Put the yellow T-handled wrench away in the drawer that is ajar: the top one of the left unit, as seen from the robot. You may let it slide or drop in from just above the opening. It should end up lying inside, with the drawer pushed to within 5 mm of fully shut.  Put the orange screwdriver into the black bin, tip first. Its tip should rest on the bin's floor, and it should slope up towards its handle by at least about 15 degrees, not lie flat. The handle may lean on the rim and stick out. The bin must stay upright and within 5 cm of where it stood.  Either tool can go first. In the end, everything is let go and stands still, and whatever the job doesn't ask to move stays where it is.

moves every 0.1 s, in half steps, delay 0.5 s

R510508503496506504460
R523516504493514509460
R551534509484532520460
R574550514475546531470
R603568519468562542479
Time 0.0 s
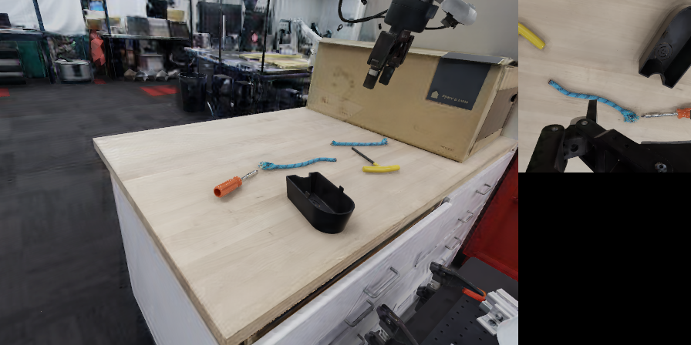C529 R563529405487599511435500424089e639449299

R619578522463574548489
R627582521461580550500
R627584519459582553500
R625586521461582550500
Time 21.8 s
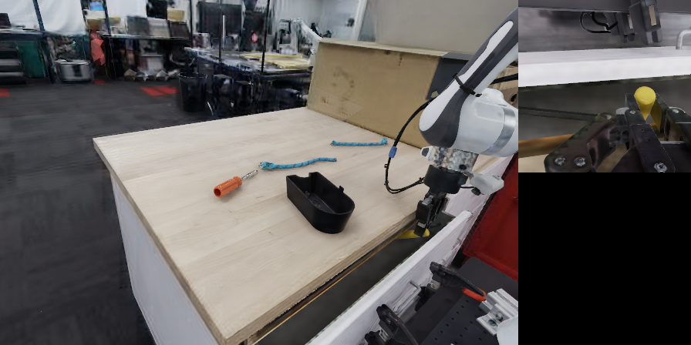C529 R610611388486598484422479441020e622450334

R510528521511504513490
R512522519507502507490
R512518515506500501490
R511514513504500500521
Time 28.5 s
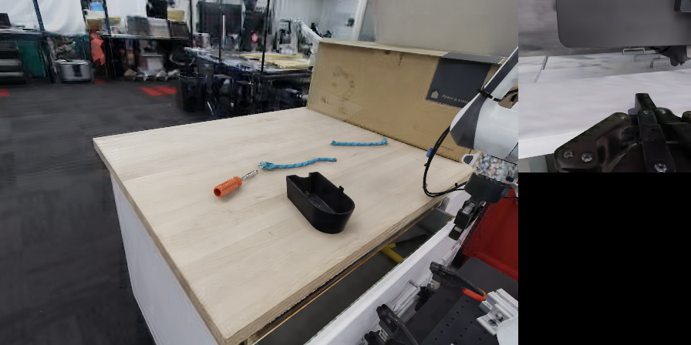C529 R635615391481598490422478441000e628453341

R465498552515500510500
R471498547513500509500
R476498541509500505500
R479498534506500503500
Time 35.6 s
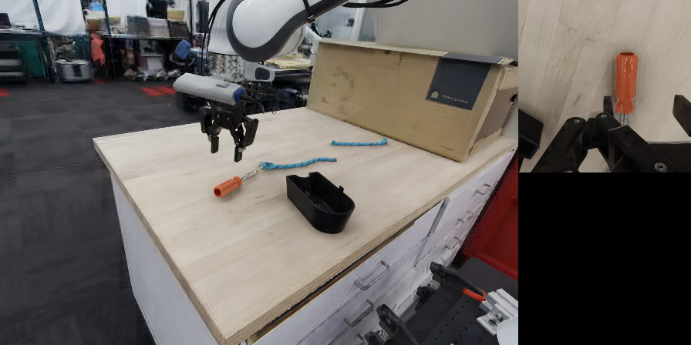C529 R485573399498600499414499551063e590468353

hold
hold
R500510498
R500522496
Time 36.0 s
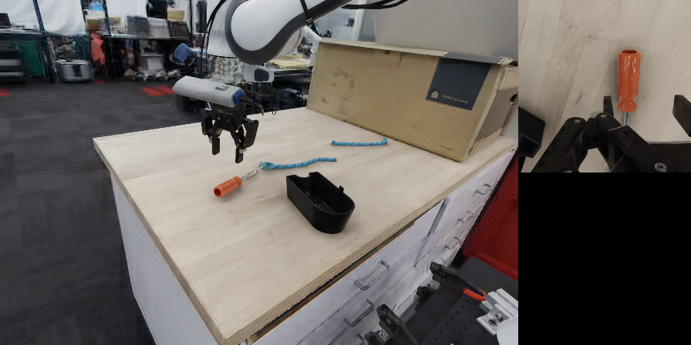C529 R486574399500600500415500552063e590469353

R499548494
R499574492
R497594492
R495604490
R495590492
R495572494
R496546498503500506500
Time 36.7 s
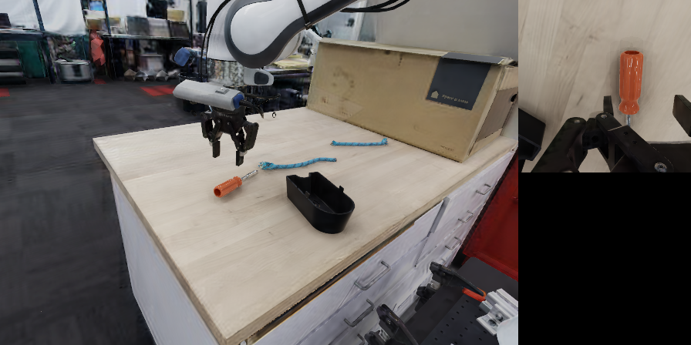C529 R486575399501600499415501552063e589469353

R496526500505500506500
R498512500505500506500
R498504498
R500502498502500504460
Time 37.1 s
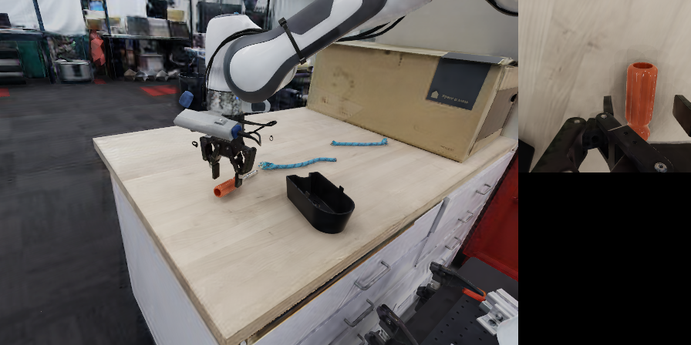C529 R487591398502600499414502551063e585474356

R500502498502500504460
R500502498502500504460
R500500498502500504460
R502500498502500502460
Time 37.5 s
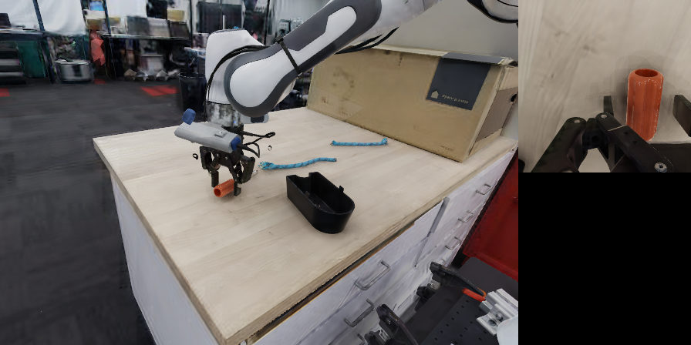C529 R486595398501600499414502551063e584476357

R504498498502500502469
R504498498502500502471
R504498498502500500471
R504486498500500500471
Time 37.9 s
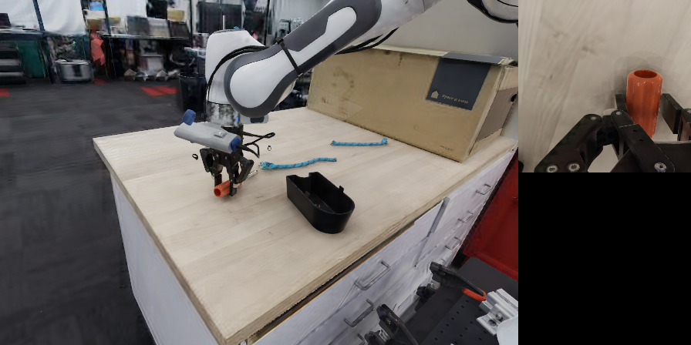C529 R486595398501600499414501551041e584476357

R504476500
R504448500
R506422499
R523396488496494498490
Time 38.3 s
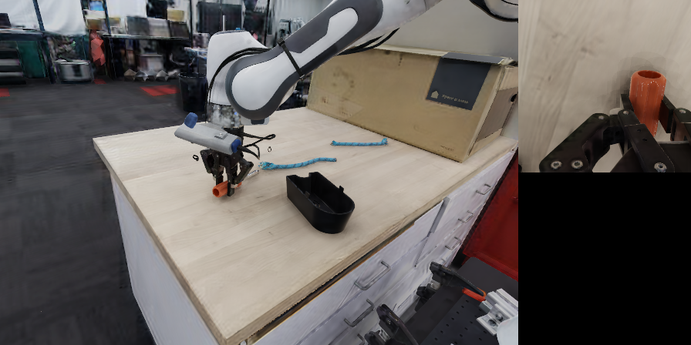C529 R486596398499600500414500551030e584476357

R539380474490486497490
R570380455484472498490
R594386442478462498490
R620398433476454501490
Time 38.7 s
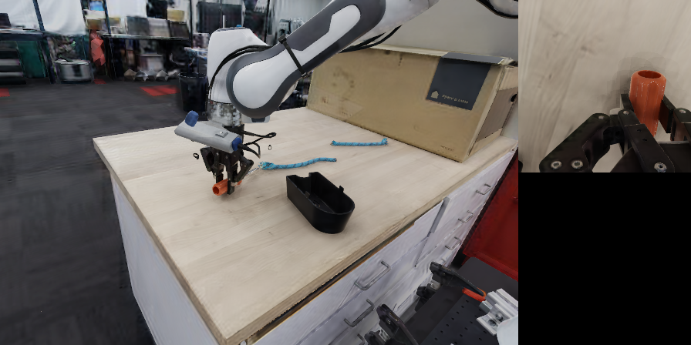C529 R485593398499600501414498551030e585474356

R635406426474448501490
R644418419472446501490
R646424414472442501490
R648440412472440503490
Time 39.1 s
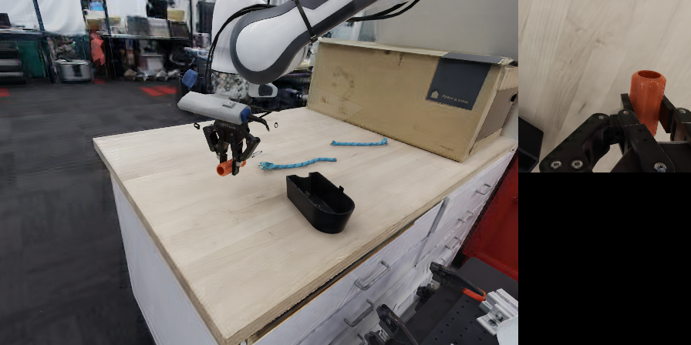C529 R489578396499600499411500546030e591466350

R645452410472440503490
R647470408472438505490
R647482406470438505490
R634488416473442507490
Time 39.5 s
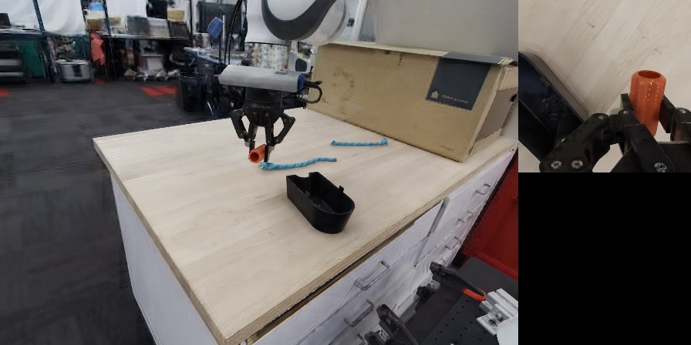C529 R504567388500599488404503527030e601457341

R619488425475448507490
R587486443481460506490
R562486455485468508490
R531484469489478507490
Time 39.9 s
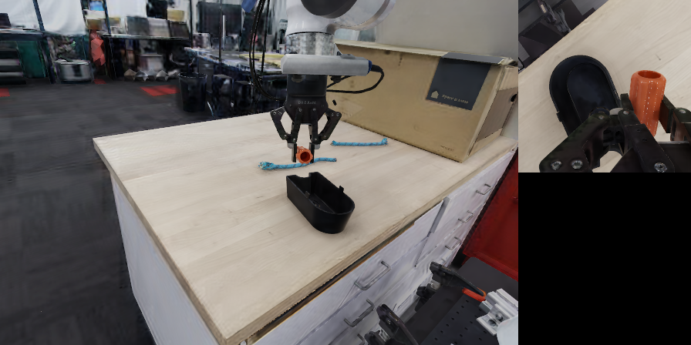C529 R528561375507596474400506494030e610450324

R512484479491486507490
R498484484490492505490
R495484488490494505490
R493484489490494505490
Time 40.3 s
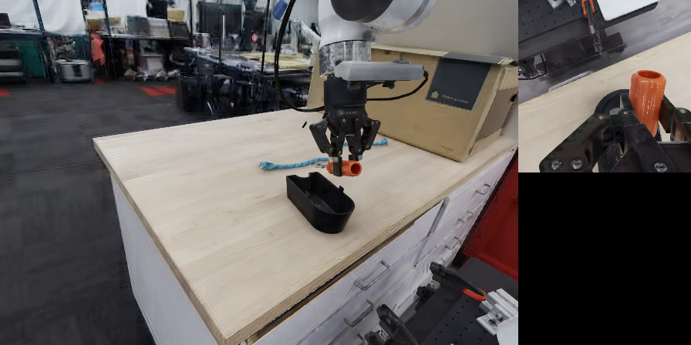C529 R545561366513593467404504473030e615448313

R491484489492494505490
R491486493494496505490
R492488499
R494490503
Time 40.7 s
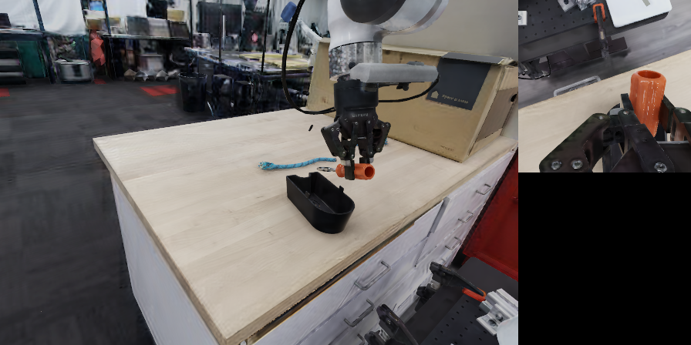C529 R550561364515593467406503467030e616448309

R496496502
hold
hold
hold
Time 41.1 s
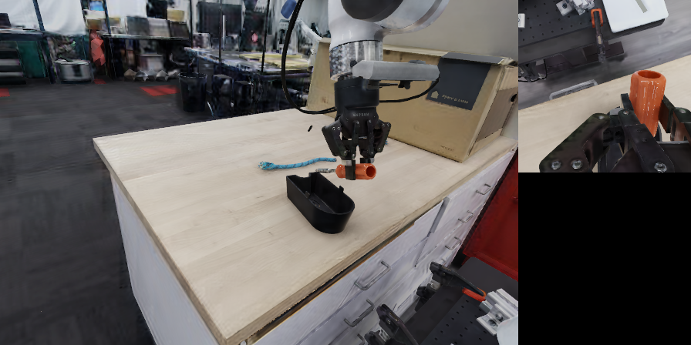C529 R549561362514592464406501465030e616448308

hold
hold
hold
R500510502
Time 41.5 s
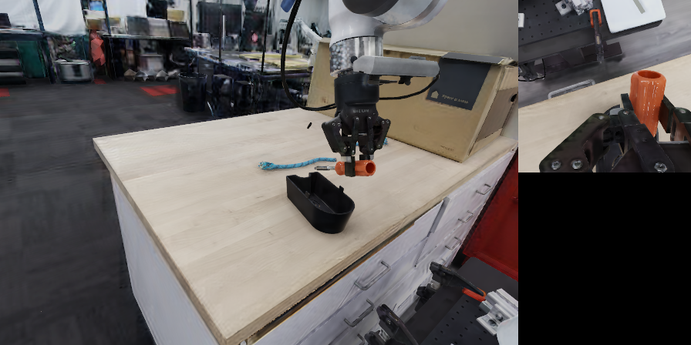C529 R549559362513592464407500464030e616448308

R500518502
R498540502
R498562502
R498582504
R500592504
R501586506
R503576506
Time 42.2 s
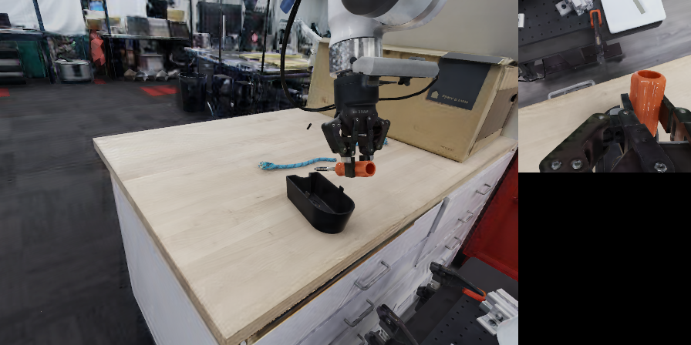C529 R549560362514592463407500464030e616448309

R505560508
R505548508506498497490
R507534507506498497490
R507528507506498497490
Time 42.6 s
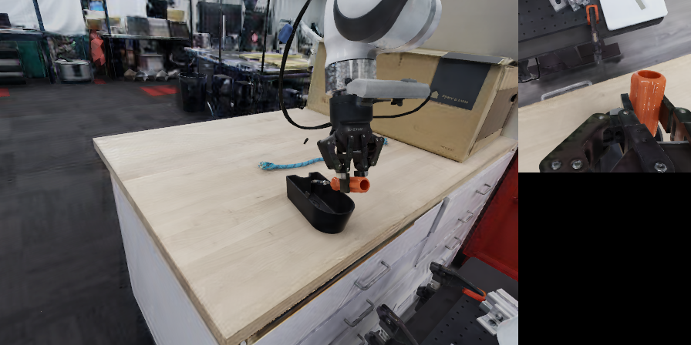C529 R548569362513592462406498465030e614448313

R507520507508498497490
R507518507508498497490
R507516507508498497531
R507514507508498497531
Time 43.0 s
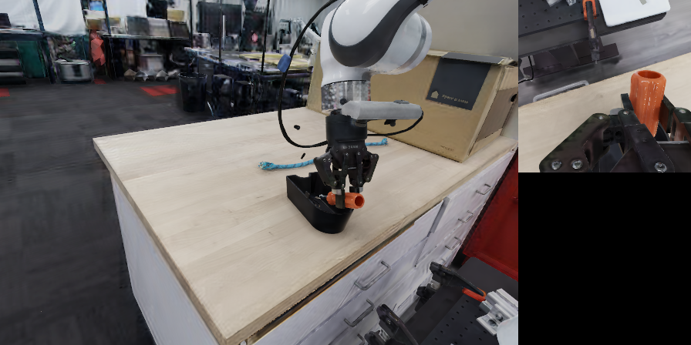C529 R548576361512591461406497465030e613449319

R509514507508498495531
R509514507508498495522
R507512505506500497513
R504510502
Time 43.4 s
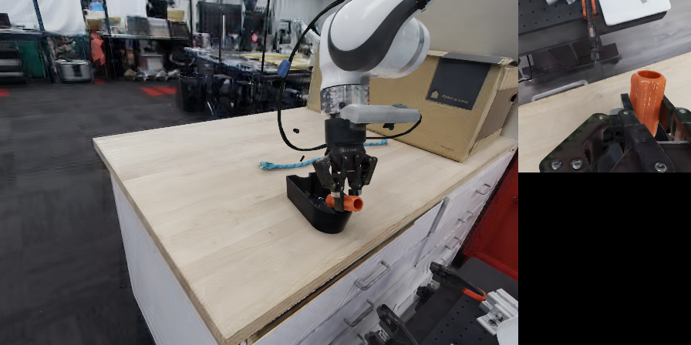C529 R548578361512591461406497465030e612449320

R500500502
R498492502
R495472507
R493456511
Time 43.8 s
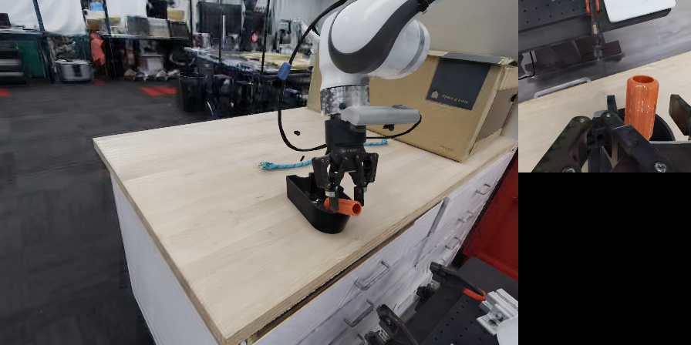C529 R548578362513592463407498464058e612449320

R492428515500500498529
R496404517498500498529
R497394514498500498526
R501394512498500498517
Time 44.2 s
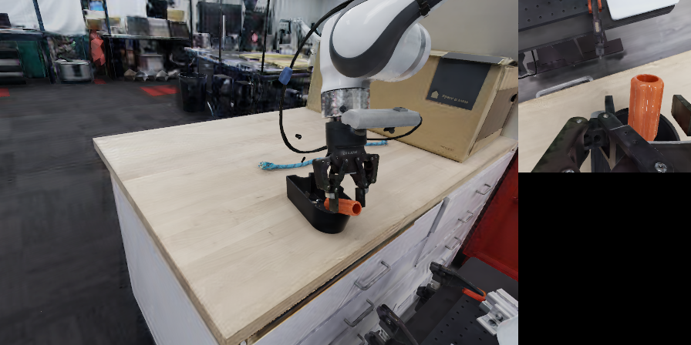C529 R549579363513592464407499464060e613449320

R502412504498500500508
R502430500
R504454496
R503468494
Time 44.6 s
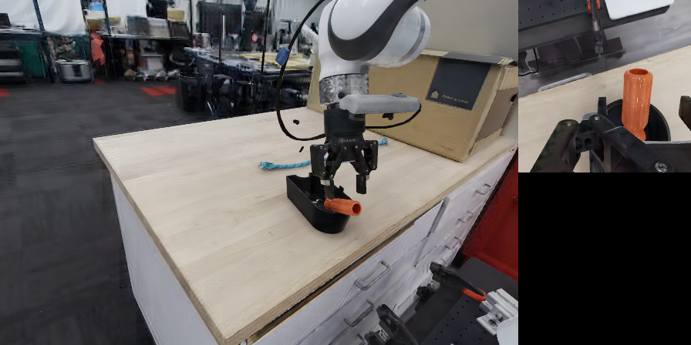C529 R547572365513592464407499464077e613448318

R501478492
R501480492
R501480492
R501480492
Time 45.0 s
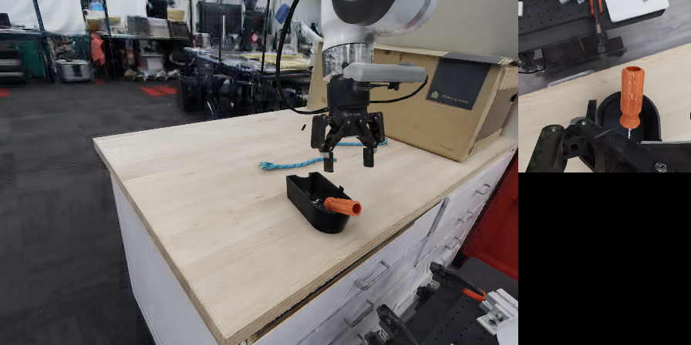C529 R547562367514593465407500464089e615448313

R497482494
R495488494
R495494494
R497498494
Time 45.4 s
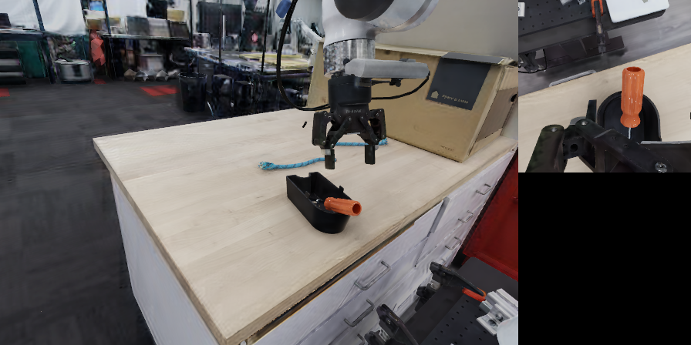C529 R547560367514593466407501464089e615448312

hold
hold
hold
hold
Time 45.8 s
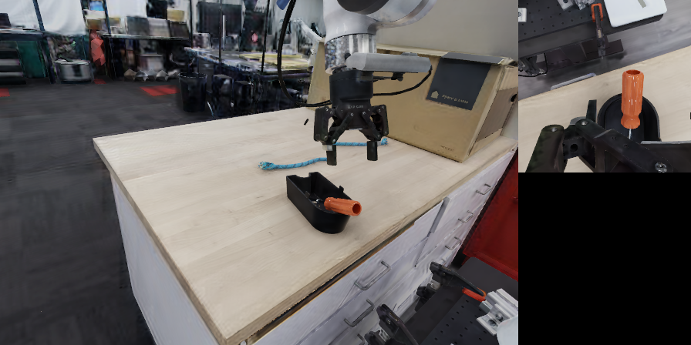C529 R548558366514592464406500465089e615448312

hold
hold
hold
hold
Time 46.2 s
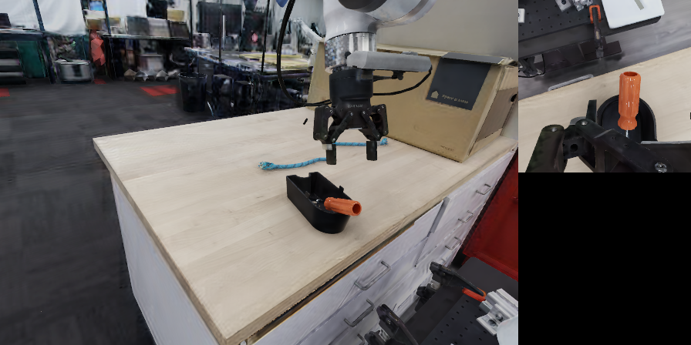C529 R547558366513592463407499464089e616448312

hold
hold
hold
hold
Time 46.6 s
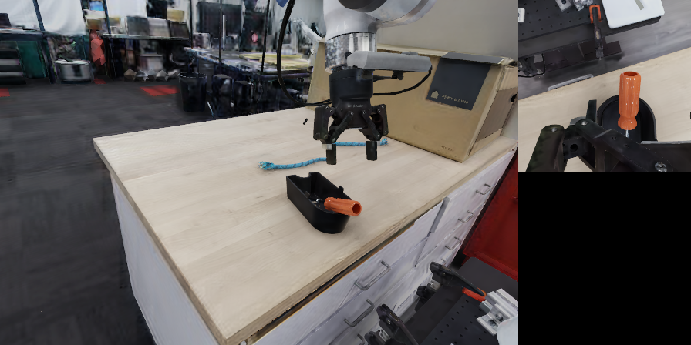C529 R547558366513592463407499464089e616448312

hold
hold
hold
hold
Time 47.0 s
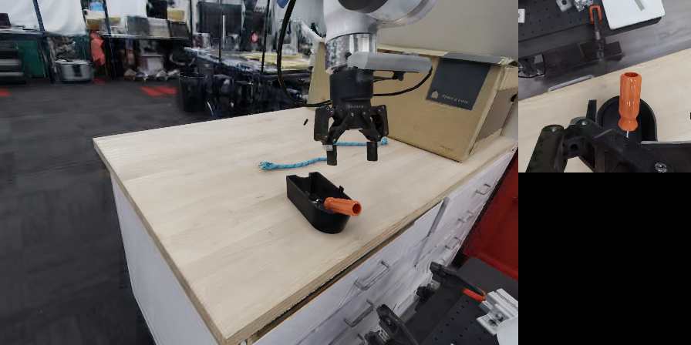C529 R547558366514592463407499464089e616448312

done
